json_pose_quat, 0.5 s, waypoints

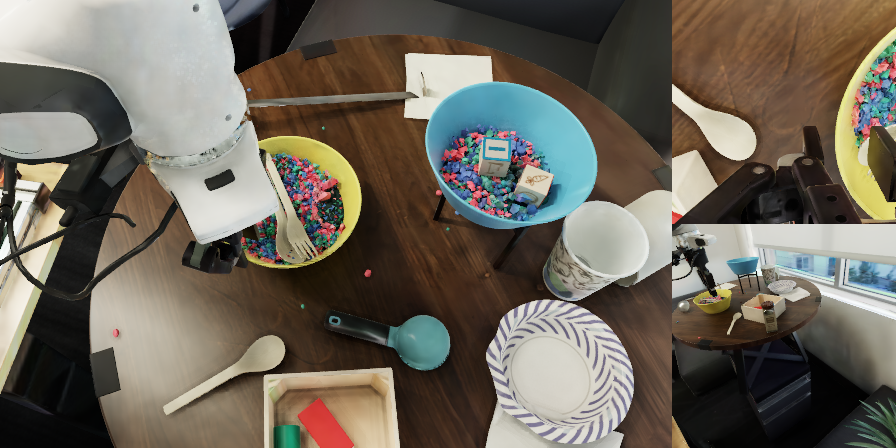R 468 123 111, 6 -3 -100, 15 99 -2, 30. Camera 606 -112 668, -8 44 -89, 98 17 0
{"arm": {"position": [0.468, 0.123, 0.111], "rotation": [0.029, 0.075, 0.997, -0.014], "gripper": 0.030}}

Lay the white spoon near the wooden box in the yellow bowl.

{"arm": {"position": [0.453, 0.019, 0.106], "rotation": [0.006, -0.276, 0.961, 0.002]}}
